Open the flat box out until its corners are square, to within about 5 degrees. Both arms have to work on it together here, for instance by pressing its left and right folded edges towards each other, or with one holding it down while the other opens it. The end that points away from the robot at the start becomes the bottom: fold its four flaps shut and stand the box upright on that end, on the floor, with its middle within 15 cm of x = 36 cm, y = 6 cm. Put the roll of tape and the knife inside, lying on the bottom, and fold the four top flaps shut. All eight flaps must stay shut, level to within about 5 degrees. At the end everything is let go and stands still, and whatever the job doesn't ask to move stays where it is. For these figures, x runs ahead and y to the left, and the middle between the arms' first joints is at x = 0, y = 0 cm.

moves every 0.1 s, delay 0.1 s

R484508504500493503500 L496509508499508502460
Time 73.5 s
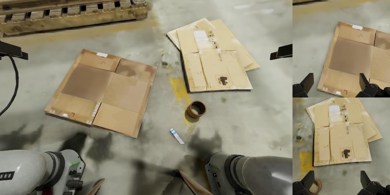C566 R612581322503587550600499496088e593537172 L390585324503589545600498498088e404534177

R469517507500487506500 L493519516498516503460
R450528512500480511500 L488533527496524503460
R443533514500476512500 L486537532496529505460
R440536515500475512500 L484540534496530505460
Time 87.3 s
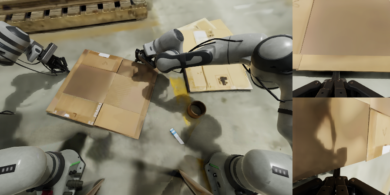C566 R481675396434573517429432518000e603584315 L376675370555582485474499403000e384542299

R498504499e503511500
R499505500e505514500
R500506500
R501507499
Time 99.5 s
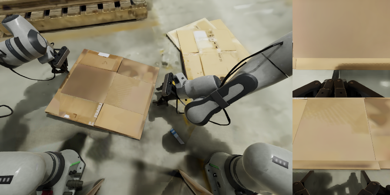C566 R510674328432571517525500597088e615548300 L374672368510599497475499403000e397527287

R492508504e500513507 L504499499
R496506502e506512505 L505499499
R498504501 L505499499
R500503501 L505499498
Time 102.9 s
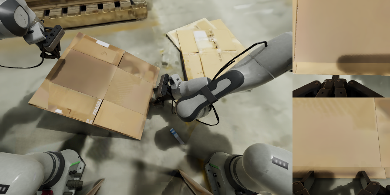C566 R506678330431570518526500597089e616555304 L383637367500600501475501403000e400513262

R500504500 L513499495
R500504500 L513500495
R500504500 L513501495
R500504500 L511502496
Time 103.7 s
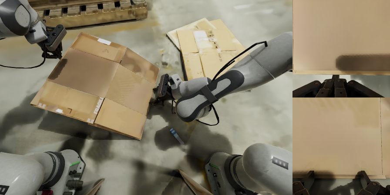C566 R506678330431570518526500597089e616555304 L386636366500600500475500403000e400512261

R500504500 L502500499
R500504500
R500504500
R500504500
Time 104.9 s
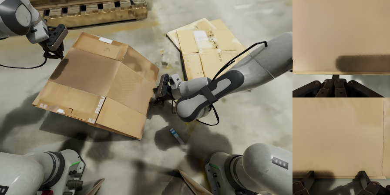C566 R506678330431570518526500597089e616555304 L390635364501600500474500403000e401512259

R501502500 L521489495
R502499499e508501498 L524484494
R504498499e510501497 L535475491500499500500
R504497499 L543470489500499498500
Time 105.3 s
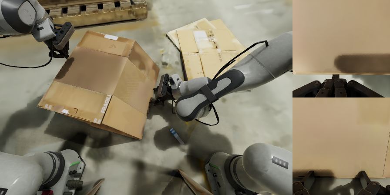C566 R507678330432571518525500597089e616555304 L401630361501600499475500403000e401511253

R503498499 L547472489500500498500
R502498499 L545478490500500497500
R502499499 L543487491
R502499499 L543489491500499498500
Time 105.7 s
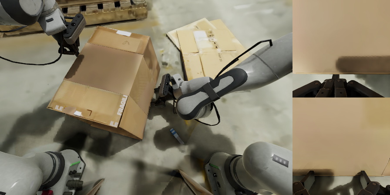C566 R509677329432571518525500597088e619555303 L424619355506600498474500403000e402509245

R502499499 L537492493500499498500
L530495495
L518498498500500499500
L513499500
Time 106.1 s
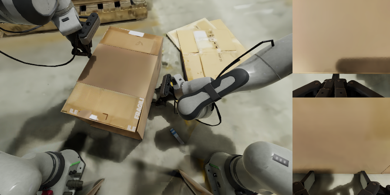C566 R510677329432571518525500597088e620555303 L438617351508600497474499403000e403509243

Re505503500 L504499502
Re505503500 L500499504
L499499504
L498499504
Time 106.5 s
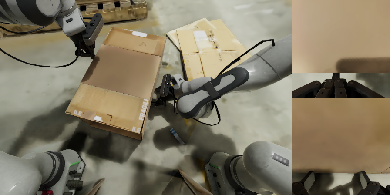C566 R509677329432571518525500597088e621556303 L439617351508600497474499403000e403509243

L498499504
L498499504
L498499504
L499500503
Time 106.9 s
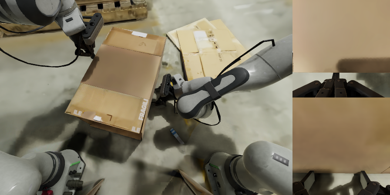C566 R509677329432571518525500597088e621556303 L439617351508600497475500403000e403509243

L499500502
hold
hold
hold
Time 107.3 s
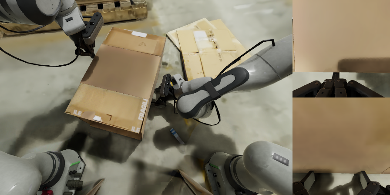C566 R509677329432571518525500597088e622556302 L439617352508600498475500403000e403509244

R506493504500500503500 L497504501498500492540
R512486507501500506500 L495508501496500484540
R520477512502500510500 L492515503494500475540
R523473513503500512500 L495517505493500472540
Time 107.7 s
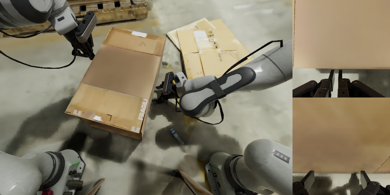C566 R513672333427565520526500597088e632560298 L436620352528596493475500403020e403510248

R517472520503499513500 L500520510493501469540
R512475524503498513500 L501521514493501469540
R507479530502497512500 L504525519492501470540
R506482531502497512500 L504527523492501470540
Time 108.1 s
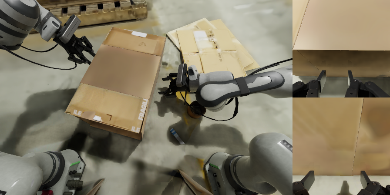C566 R519661341417551522525500597088e652571288 L436628355562577484475500403051e403514264

R504485533502496511500 L511529536492503472532
R504486534502495510500 L516531544493505474524
R502490535501494509500 L523528551494507480515
R502491536501494508500 L523526551495506483506
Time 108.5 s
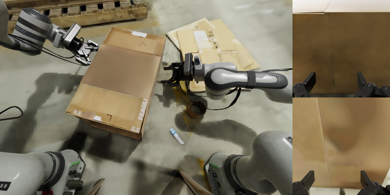C566 R521654358408535518519501598088e661592280 L442644372586542472469499405088e401539298

R500495536501493507500 L521522551496506486500
R500497537501493507500 L520521548496506488500
R499500522500496504500 L513513531497505493500
R474505515500495501500e477493530 L530503509499506498500
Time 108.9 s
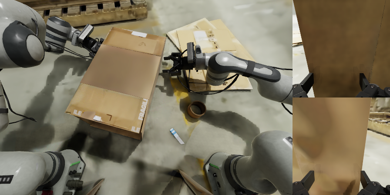C566 R522651371404526512512500599088e659603282 L449653388589527464463499407088e399565314

R451506513500492499500e463485545 L549497495501508500500
R437505517500489498500 L562500483501511501500
R437504510499488498500 L555503477500511500500
R456505493499490499500 L533500473499509500500
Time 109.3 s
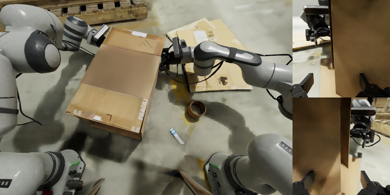C566 R498652376403526497497500600088e644601298 L472654383583526450449500414088e406572315

R467503487500492500500e475490517 L523497472500507500500
R479501483500496500500e487484511 L512498473500504500500
R485502482 L505499476
R495502484 L497499483
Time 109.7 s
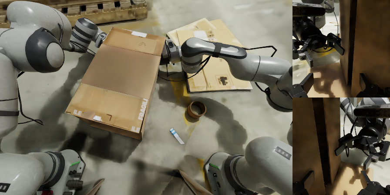C566 R487652370404525491491500600088e635599304 L479653372579526445443499418088e411567314

R499504485 L496499487
R501503493e501491501 L499499493
R500502496e498491502 L500499497
R500502498
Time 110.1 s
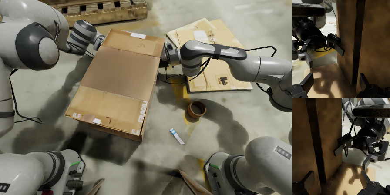C566 R487652367403524491491500600088e636598304 L477653369579526445443499418088e411563313

R499503498
R500504498
R500503498
R500502499
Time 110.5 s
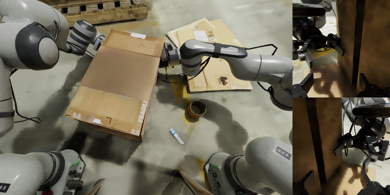C566 R487653367404525491491500600088e636597304 L478653369579526445443499418088e411563313

hold
hold
hold
hold
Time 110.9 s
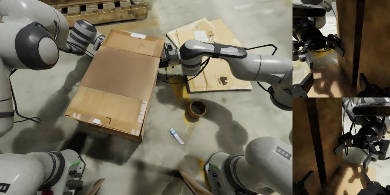C566 R487653367404525491491500600088e636596304 L478653369579526445443499418088e410563313

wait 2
R513499500 L481499506
R526498499 L463498513
R544495496500501500500 L443492520
R553494494e536483475 L439489522
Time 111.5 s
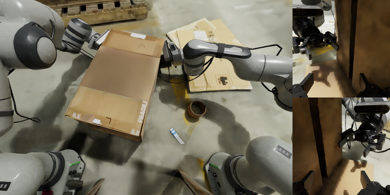C566 R496653367404526492492500600088e642594300 L464652374580526446444500417088e406565313

R554494491500502500500e536481471 L454472522
R551493490500503501500 L469456523
R532491475499507500500 L487442517
R517489461499509500500 L494437511
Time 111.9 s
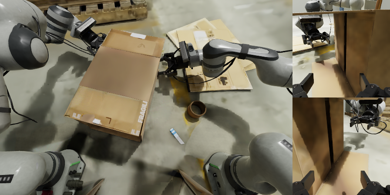C566 R515651363404526496496501600088e654589289 L449638382579526445443500418088e398567314

R500491450499510499500 L501435507
R495492450497509499500 L502435508
R492494451497508498500 L525452507
R491495450497507497500 L547466505
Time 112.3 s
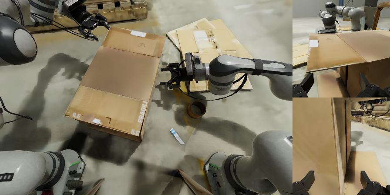C566 R516648341404528508510505599088e663585278 L451609386579527445443500418088e398559311

R488495450497507498500 L558503496
R487496452497507499500 L550528489
R485497451497506499500 L522553484
R483497451497506498500 L506560484
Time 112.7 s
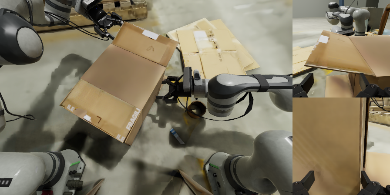C566 R511646323406531515518509598088e664585277 L471615383579526445443499418088e404557311

R484498464498505498500 L496556480
R487499475499504499500 L496548477e495499500
R494501491 L495526483e494495498
R499500497 L494509492
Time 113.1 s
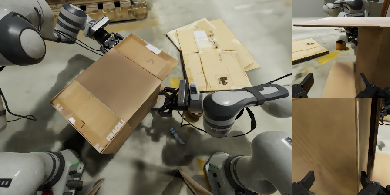C566 R506646309408534520525511596088e660590283 L470637374579526445443499418088e405558311

Re501494499 L473500509500497500500
Re500493500 L455503518500495500500
L437506514500491499500
L434508505499488499500
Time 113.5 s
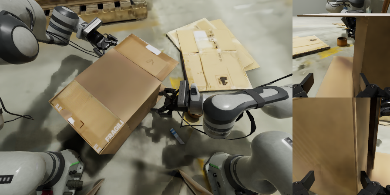C566 R506646309408534520525511596088e659590283 L453640379583526452450499413088e398555309

L451509473499488502500
L466507449498488503500
L483506431498491505500
L487506431499492505500
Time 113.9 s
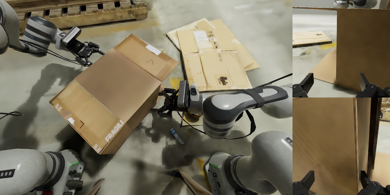C566 R505646309408534520525511596088e659590283 L436643361589529465465495406088e392542300

L492506432498494504500e496458461
L495506431498494504500e496463459
L497504442499495503500
Re499493502 L499502454499496503500
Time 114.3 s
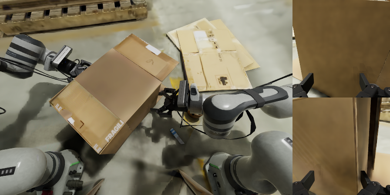C566 R505645309408534520525511596088e659589283 L432645333590533472474491404088e391527286

Re499493502 L501501479
L501502494
L500500503
L501500502
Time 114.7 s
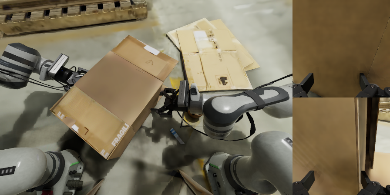C566 R506646309408534520525511596088e659588284 L433646328590534473475490404088e392523281

hold
hold
hold
hold
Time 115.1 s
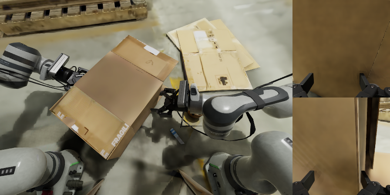C566 R505645309408534520525511596088e659588284 L433645328590534473475489404088e392523281

hold
hold
R499500502
R496500503
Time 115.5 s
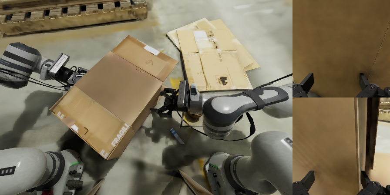C566 R505645309408534520525511596088e659588284 L433645328590534473475489404088e392523281

R496500504 L501500499
R496500503 L502500499
R498499502 L502501498
R497499502 L503500497
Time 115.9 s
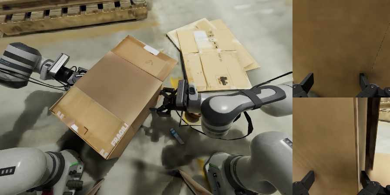C566 R504646310408534520525511596089e658588286 L433645328590534473475489404088e392523281

R500498508500499500500 L504499497
R502497514e503487496 L505498496500498500500
R508497527499496500500 L510498495500496500500
R511497534500494500500 L513498494500494499500
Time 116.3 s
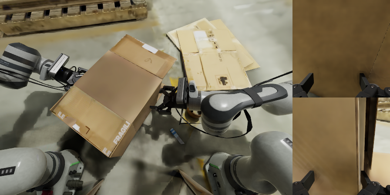C566 R506646315408535518523510597089e659585283 L433645328591535476478489403088e392522279

R513496545500492501500 L518498494500493499500
R513497549499491501500 L520499495500492500500
R510498549499490501500 L522499496500492500500
R508498550499491500500 L524499495500492500500
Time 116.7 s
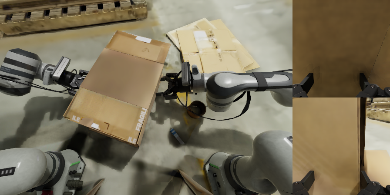C566 R512645332406534509513510599089e662580279 L439645326593534484487489401088e394519276

R505499544500493500500 L523499498500492500500
R502499539500494501500 L521498499501493500500
R499499525499495501500 L516500499501496500500
R498501515499496501500 L512502500501497500500
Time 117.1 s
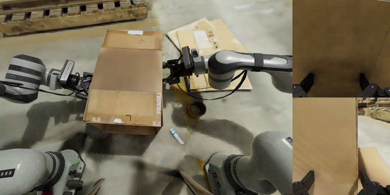C566 R515646350406535500504511599089e660580282 L446645325594534494497489401088e396517271

R496499506 L508502500
R497499502 L507501499
R496498499 L506501498
R496498499 L506501498
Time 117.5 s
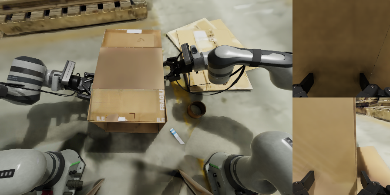C566 R516646353406535497501511599089e659580283 L447645326594534496499490401088e396516271

R496498499 L506501498
R496498499 L506501498
R496498499 L506501498
R496498499 L506501498
R496498499 L506501498
R496498499 L506501498
R496498499 L506501498
R496498499 L506501498
R496498499 L506501498
R502498499 L494497498
R508498499 L483493498
R515498499 L474476513501502499500
R520498499 L473462528502502498500
R514498492504500501500 L485462546503503497500
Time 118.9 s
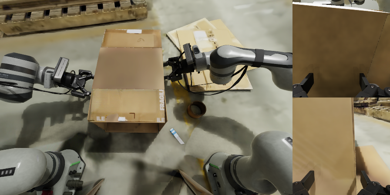C566 R520646353406534497501511599088e660580281 L439636331594533495498492400088e395517271

R505499486507500501500 L494472553504504496500
R500499478510500500500 L497478558503505496500
R503499477513500500500 L497478560503505496500
R504498476513500500500 L498473558503505497500
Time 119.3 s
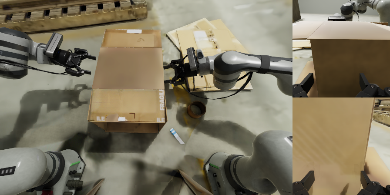C566 R521646346406535501500497600088e664581275 L437625355596528491491498400088e393521278

R504498476513501501500 L498472556502506498500
R502498477513501501500 L501466553501508499500
R501499477513501501500 L503460549500511500500
R501499478513500500500 L517465542499513500500
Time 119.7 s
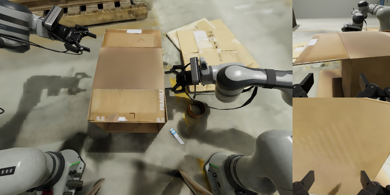C566 R522646336406534508501477597088e668582269 L438611377595526481480501402088e392531290

R501499479513500500500 L529472538499515500500
R497499480513500500500 L549491525499511500500
R494499480513501501500 L557500515500506501500
R492499485510501501500 L551522503
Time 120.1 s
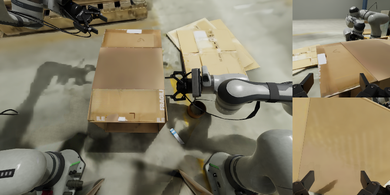C566 R521646327406532514500459591088e669584266 L457605388590526466465500406088e395542301

R493499490507501501500 L539538500
R497500497503500500500 L519556492
L508560486
L501552480e496507504
